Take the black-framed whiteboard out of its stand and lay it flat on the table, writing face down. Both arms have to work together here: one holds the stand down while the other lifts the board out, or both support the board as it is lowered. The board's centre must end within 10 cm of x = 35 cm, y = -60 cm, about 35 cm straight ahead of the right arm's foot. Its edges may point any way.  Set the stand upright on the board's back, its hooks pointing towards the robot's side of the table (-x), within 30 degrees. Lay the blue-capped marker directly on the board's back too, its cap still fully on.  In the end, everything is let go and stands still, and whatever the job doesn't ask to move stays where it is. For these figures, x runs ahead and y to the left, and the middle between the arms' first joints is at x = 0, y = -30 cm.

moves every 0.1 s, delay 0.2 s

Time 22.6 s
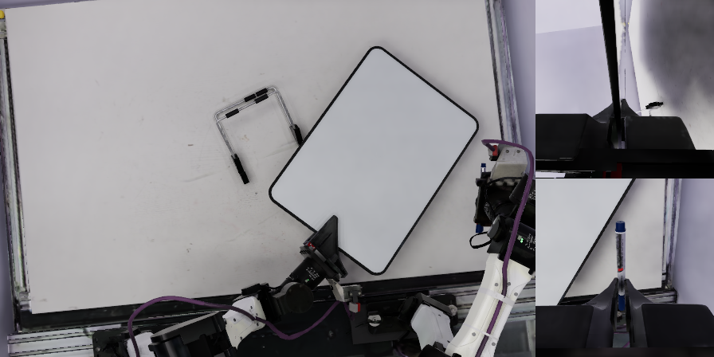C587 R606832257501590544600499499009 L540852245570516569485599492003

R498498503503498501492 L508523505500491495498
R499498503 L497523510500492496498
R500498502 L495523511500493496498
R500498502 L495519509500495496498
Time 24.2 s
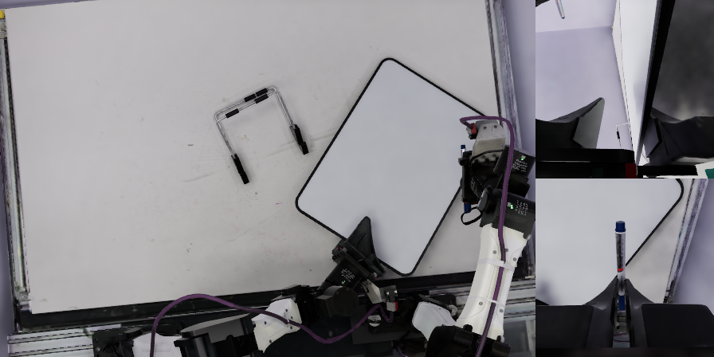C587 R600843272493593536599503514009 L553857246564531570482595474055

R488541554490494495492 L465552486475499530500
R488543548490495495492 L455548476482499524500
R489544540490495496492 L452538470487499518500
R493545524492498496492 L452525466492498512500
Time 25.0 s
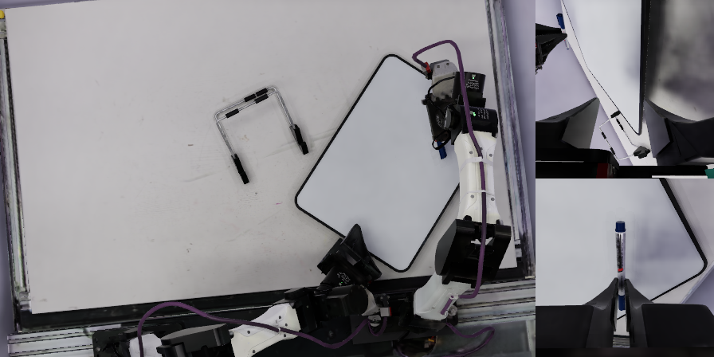C587 R593867299492597524597502526009 L543862234557560557462580454066

R500529492495501498492 L427500484496492512500
R499522491495501498492 L411509494495490515505
R499518490495501498492 L403516499495489517505
R499516489494501498492 L400519502494489518506
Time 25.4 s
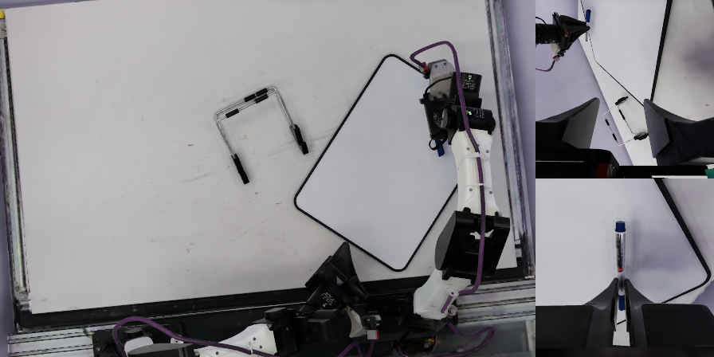C587 R593872299492597524597501526009 L533850229559556558468582453067

R499515488494501498492 L398519505494488518500
R499515488493501498492 L399519505494488518505
R499515487493501498492 L399520503493488519500
R498514488493501499514 L401523501492488519505
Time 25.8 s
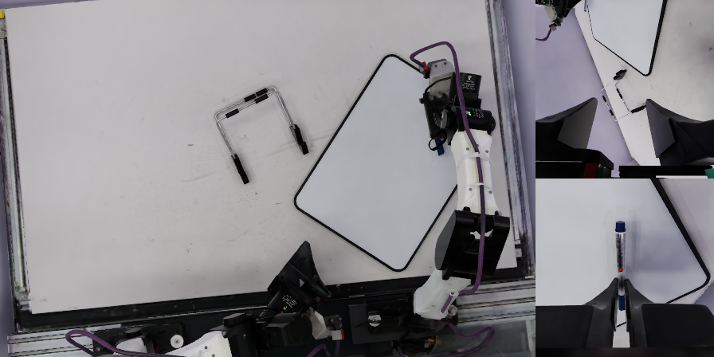C587 R593872300493597525597501526009 L512841230555556562473582450074

R498510489495501499512 L401525499491489520500
R499502493497501500516 L414532496490491521500
R500496496498500500505 L428537494490494522500
R500487498499500500508 L450545492489497522500
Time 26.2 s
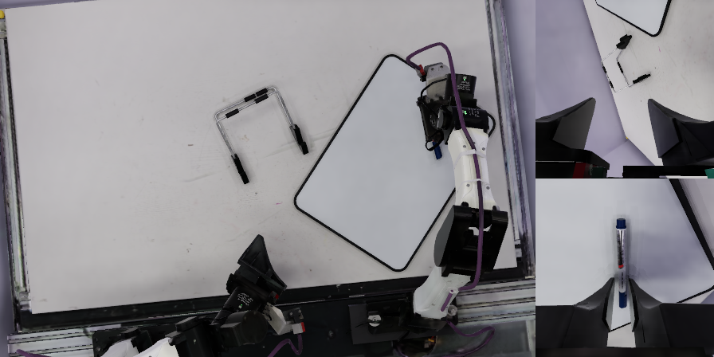C587 R593876297494598520597501525022 L489832233549553569481584448078

R500479499500500500505 L464552491489499523500
R495469501501500501505 L473552490489500522500
R490458504503499501500 L477549491490500520500
R473455506507498502500 L478547491490500519500
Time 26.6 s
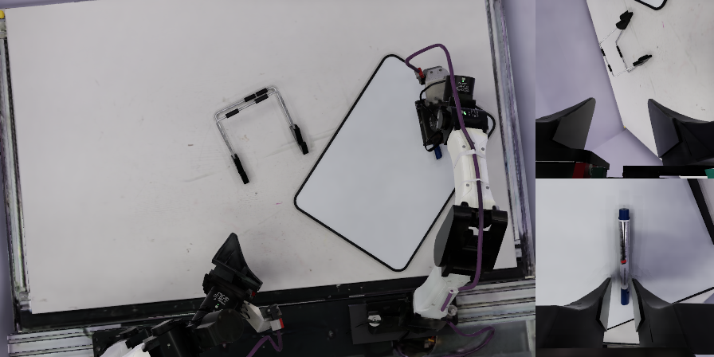C587 R592875295494599516597502525030 L482832233546556569480582447078

R458455504509497503500 L478546492490499518500
R440460501511496504500 L479542493491499517500
R430469497512496506500 L483529494494499513500
R426479494511497507506 L490514496497500507500
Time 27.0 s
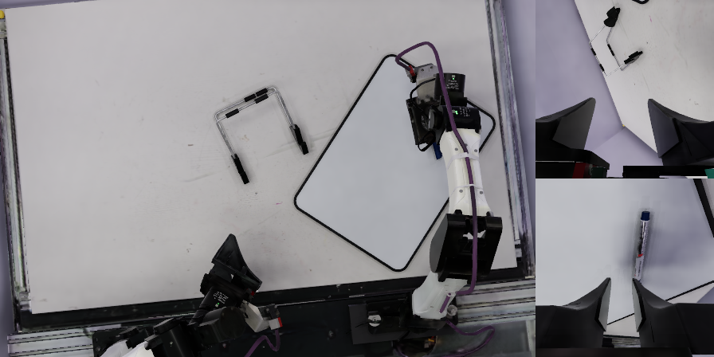C587 R582867296493598520596501529031 L479840232540564566472577443078

R425482498513498507506 L495504498499500503500
R424480504515498508506
R423478507516499509500
R423477508516499509500
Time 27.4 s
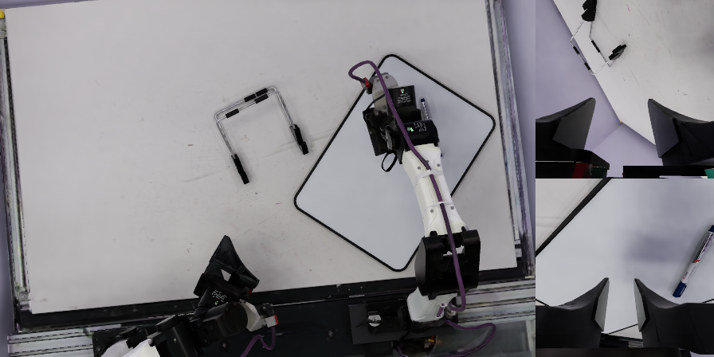C587 R558866290487596523593504536037 L477844231535569564467573440078

R424477508516499509500 L501498501
R430478507515500509500 L501498501
R435478508515500509500 L501498501
R451480510513501508505 L501498501
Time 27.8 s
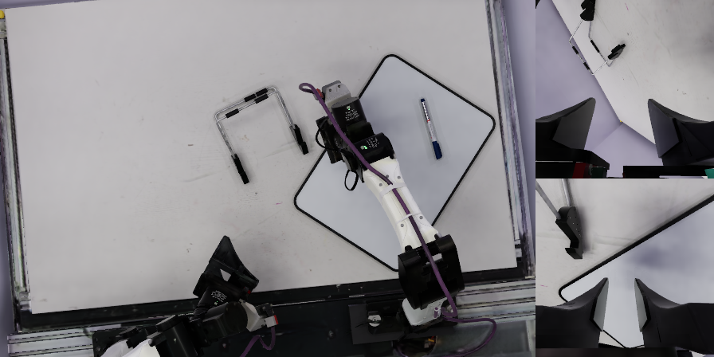C587 R534865288480593531590506542038 L476844231535569564467573440078

R464481513511502507505 L501498501
R479482515509503505500
R489484516508503504500 L501498501
R492484517507502504500
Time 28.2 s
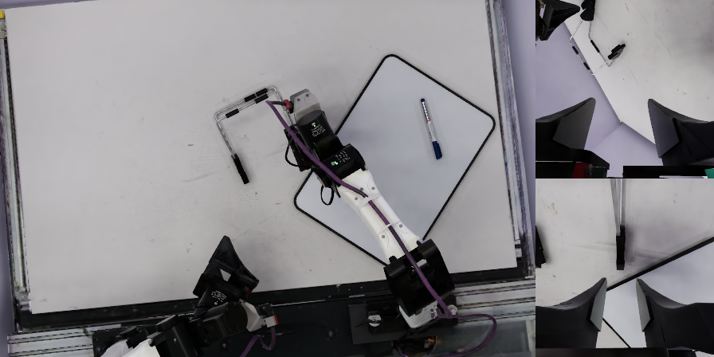C587 R522864286476590536590507544042 L476844231535569564466573440078

R493484516507501504500
R493485515506501504500
R493485515506501503500
R494486514506500503500
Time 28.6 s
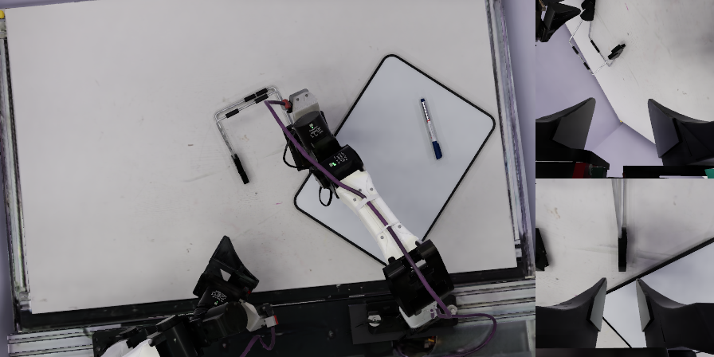C587 R521863287476590537590507542042 L476844231535569564466573440078

R496489511505500502500
R499495505
R501498502
R501498501
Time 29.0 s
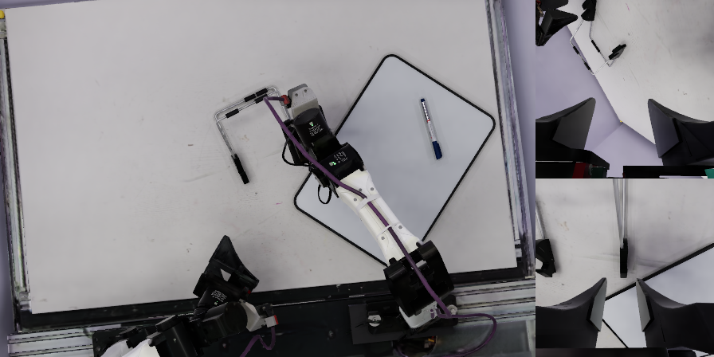C587 R520860290474587541590507542042 L477843231536568564467573440078

R501498500
R501498500
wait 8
R498507504
R496515509
R494526514
R492538519
R492544517498500499494
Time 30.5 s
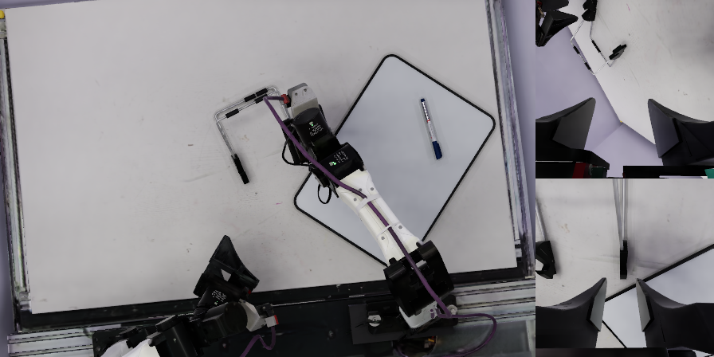C587 R518862293473586543590507543042 L477843231536568564467573440078

R493542516498500500494
R494529513499501500491
R495519511501501501495
R497512508
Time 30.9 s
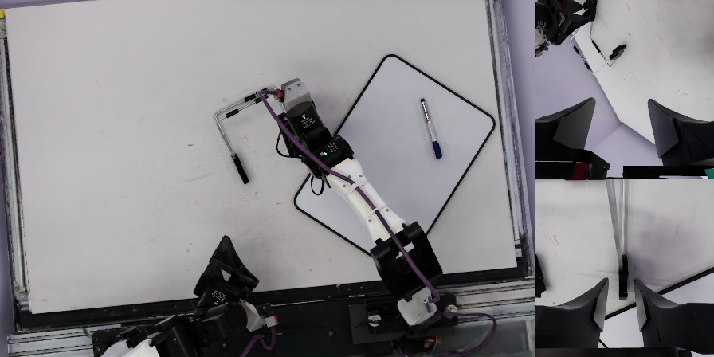C587 R517871296474588541590507543036 L477843231536568564467573440078

R499511505
R500513502
R501513501
R501513501
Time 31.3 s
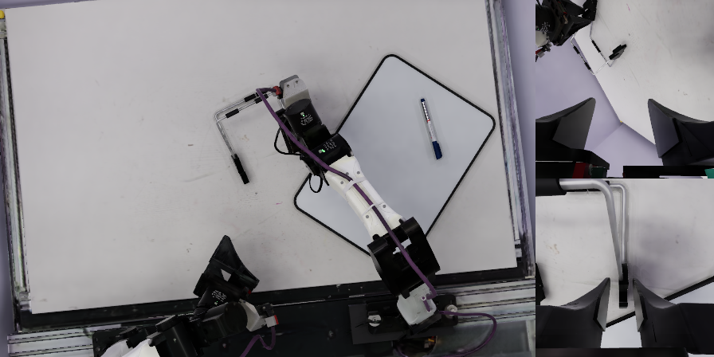C587 R515871297473586543590507543033 L477843231536568564467573440078

R501512500
R502509499498500499468
R501503500499500500468
R500500500500500500480
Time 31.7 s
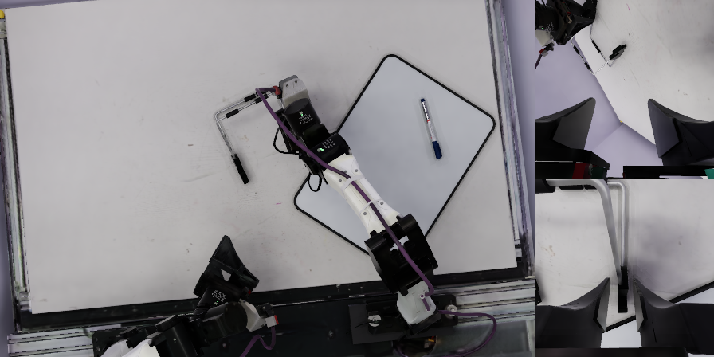C587 R516875297474587542590507543021 L477843231536568564467573440078

R501500500500500500489
R501500500500500500489
R501500500500500500488
R501490500
R501479500
R501471499
R501463499
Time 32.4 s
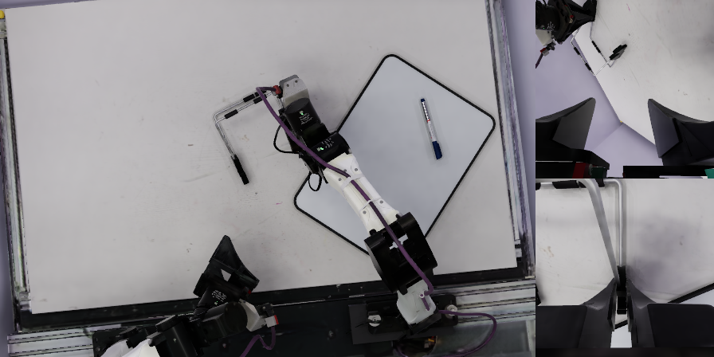C587 R516874298474587541590507542013 L477843231536568564467573440078

R501465497
R501468496
R502471496
R501472497
